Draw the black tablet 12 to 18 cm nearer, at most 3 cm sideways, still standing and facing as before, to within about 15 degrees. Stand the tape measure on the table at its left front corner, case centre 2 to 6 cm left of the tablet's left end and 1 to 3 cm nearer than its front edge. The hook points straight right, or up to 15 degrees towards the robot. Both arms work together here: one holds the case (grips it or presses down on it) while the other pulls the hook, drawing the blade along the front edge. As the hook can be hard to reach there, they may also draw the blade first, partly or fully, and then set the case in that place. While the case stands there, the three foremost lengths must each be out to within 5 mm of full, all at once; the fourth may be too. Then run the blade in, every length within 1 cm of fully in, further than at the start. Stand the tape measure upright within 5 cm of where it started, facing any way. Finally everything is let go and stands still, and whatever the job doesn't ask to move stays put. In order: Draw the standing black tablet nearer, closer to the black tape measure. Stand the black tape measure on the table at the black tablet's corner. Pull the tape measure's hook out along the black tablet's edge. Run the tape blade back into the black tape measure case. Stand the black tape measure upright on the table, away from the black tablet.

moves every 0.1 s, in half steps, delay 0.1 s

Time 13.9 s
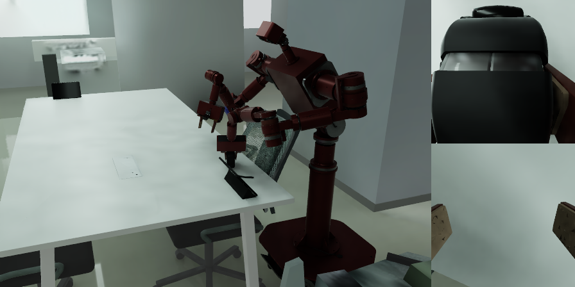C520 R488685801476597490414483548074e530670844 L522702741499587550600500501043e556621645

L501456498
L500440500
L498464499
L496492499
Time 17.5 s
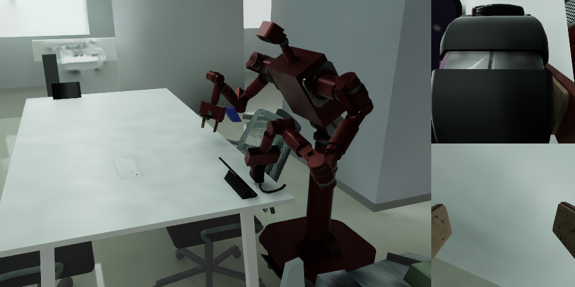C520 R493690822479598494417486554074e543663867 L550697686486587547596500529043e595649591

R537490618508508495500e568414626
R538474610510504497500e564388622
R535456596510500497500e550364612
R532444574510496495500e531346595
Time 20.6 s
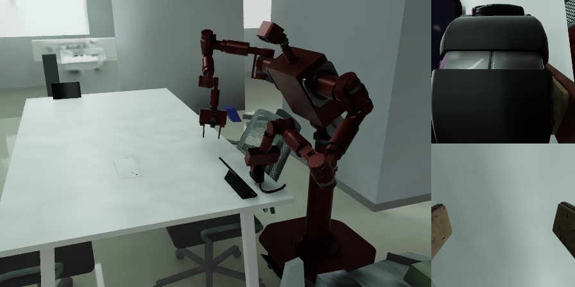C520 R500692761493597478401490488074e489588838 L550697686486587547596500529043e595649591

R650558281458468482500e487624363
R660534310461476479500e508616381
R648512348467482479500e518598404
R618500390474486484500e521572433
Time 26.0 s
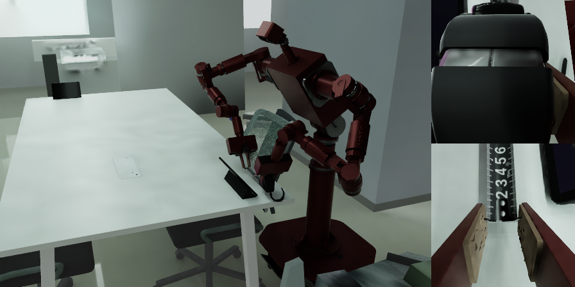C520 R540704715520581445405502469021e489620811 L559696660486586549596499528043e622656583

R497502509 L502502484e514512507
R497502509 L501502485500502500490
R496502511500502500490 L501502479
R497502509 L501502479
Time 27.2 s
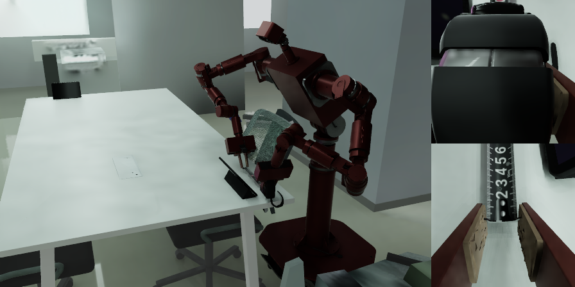C520 R538707720517581444404501472021e489621816 L559699651488586549597500524043e627656582

R499506504500502500490 L499506491
R499506504 L499506491
R499504504 L500504494e503510510
R499504504 L500504494e502512511
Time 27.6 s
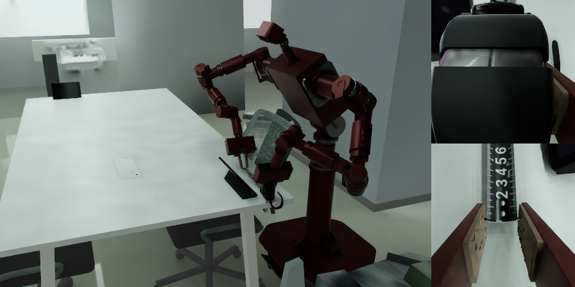C520 R538707720517581444404501473021e489622817 L559700649488586549597500523043e628656582

R500504504 L503506493
R501502503 L502504494499502497490
R499502502 L500504494
L500502496
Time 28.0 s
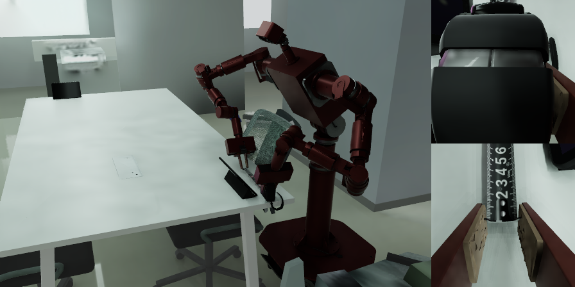C520 R538708721517581444404502474021e489622818 L559700648489587549597500523043e628657583

R499502504
R499504504 L501504498
R499504504 L500504496e505510510
R499502504500502500490 L499504497e505512510
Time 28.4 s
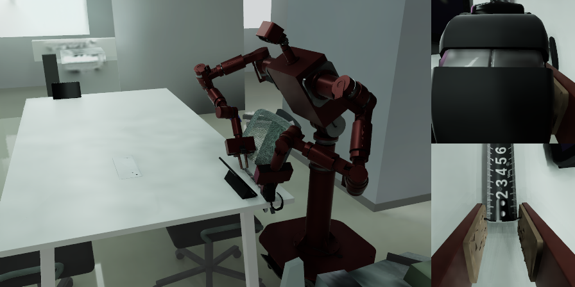C520 R538708722517581444404502474021e490623818 L559701648489587549597499523043e628657583

R498504506
R498504506 L501502498
R499502504 L500504496
R499502504 L499504497
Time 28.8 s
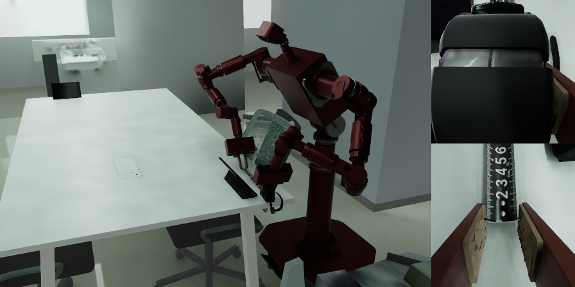C520 R537709722516581444403501474021e490623819 L558701647489587549597500522043e628658584

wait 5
L500502500
hold
L500502500
L500504500
hold
hold
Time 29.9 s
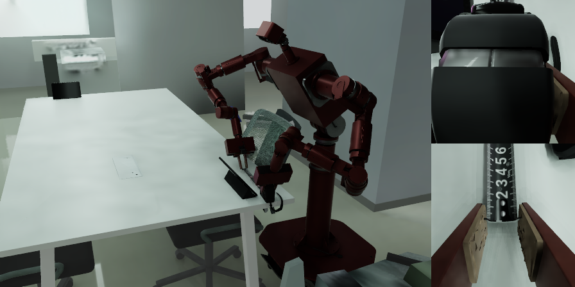C520 R537709723516581444403501474021e490623819 L558702648489586549597500522043e628658584

L500502500
L500504500
L500504500e505510510
L501504498e505510510
hold
L500502500
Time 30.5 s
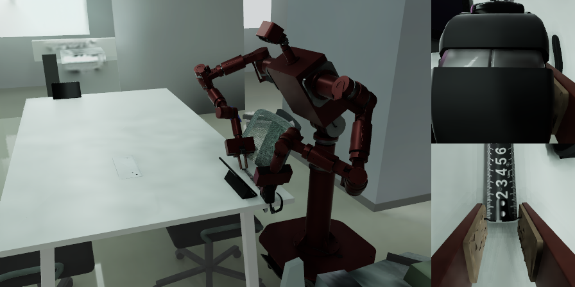C520 R537709723516581444403502474021e490623819 L558702648489586549597500522043e629660585

L500504500
hold
hold
L500502500
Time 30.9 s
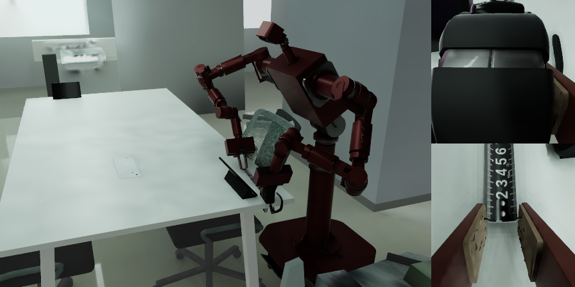C520 R537709723516581444403502474021e490623819 L558703648489586549597500522043e629660586

L500504500
L500500500
L500500500
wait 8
R502498494 L499492508
R504494489 L498484516
R505494487501498503490 L499482519499498502490
R503496491 L500488513
R506488489 L501486520502498501490
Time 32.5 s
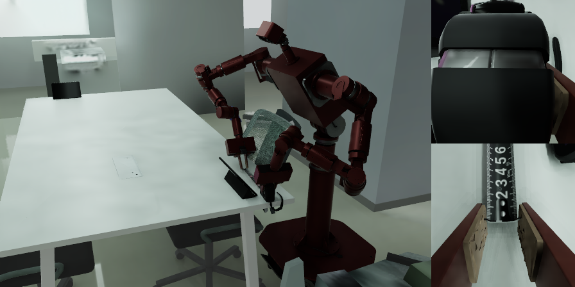C520 R538709721516582444403501474021e490623817 L558701650489587548597500523043e627660587

R506478483500496500490 L504478529502496501490
R507482481 L504480529500496500490
R506488483500496500490 L503488527500496500490e490516522
R505490487500494500490 L502492522e494518521
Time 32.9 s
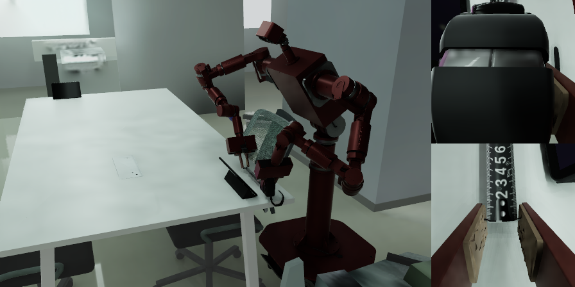C520 R539705718517582445404501471021e489621814 L559697656487587548597500526043e626662589

R506496485 L502496524500496500490
R506500483500496500490 L501498526
R504500489 L499500519
R505500487 L497500520502498501490
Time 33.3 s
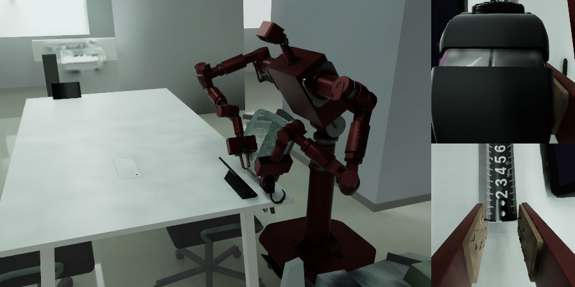C520 R539705715518582446405501469021e490620810 L559697660486587547596500529043e624665593

R507500481 L495500526
R506500489 L497498518e491514524
R506498489 L496498518e488516526
R506498483 L493500525
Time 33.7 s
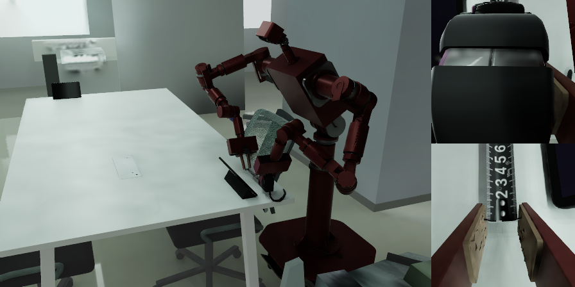C520 R541705713518582446405500468021e490621808 L558697664485587547596500529043e622667596

R505500487 L496500518
R505500487 L496500518
R506500483 L491500524
R506500489 L493498519
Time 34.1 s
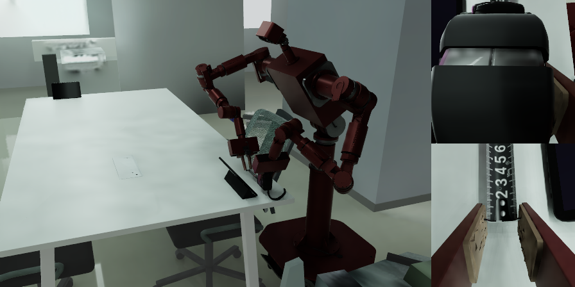C520 R542705709518582446405500468021e491621805 L557697668485587547596500529043e620668600

R505500487 L496498518e488512526
R507500481 L493500525e486514531
R507498488 L495500519
R504500489 L496498518
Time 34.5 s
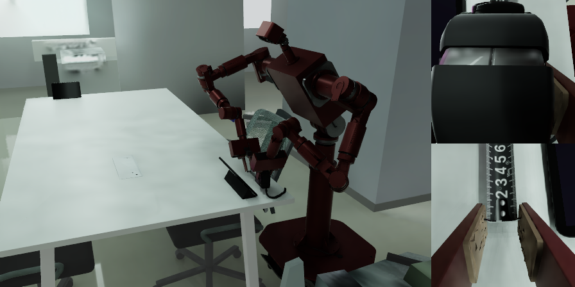C520 R543705707518582446405500468021e492622802 L555697672485587547596500529043e617670604

R506500483 L493498525
R507500488 L496500518
R505500487 L494500517
R504500482 L491498524e486510531
